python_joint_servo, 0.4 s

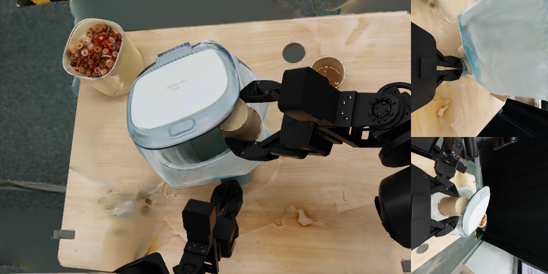R joints 15 -37 11 -123 -5 18 58, 309 -63 283, 16 85 -50, 98 -17 1, 59. L joints 16 13 -55 -85 22 0 45, 229 -19 52, 75 -11 -66, -15 -99 0, 0. Camera 154 -194 887, 20 27 -94, 6 -96 -27
right.servo_j([0.253, -0.650, 0.191, -2.145, -0.095, 0.321, 1.017])
right.gripper.move(0.059)
left.servo_j([0.279, 0.235, -0.964, -1.481, 0.375, -0.003, 0.793])
left.gripper.move(0.000)

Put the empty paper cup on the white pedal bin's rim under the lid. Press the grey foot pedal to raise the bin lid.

right.gripper.move(0.057)
left.servo_j([0.283, 0.239, -0.965, -1.488, 0.375, -0.001, 0.794])
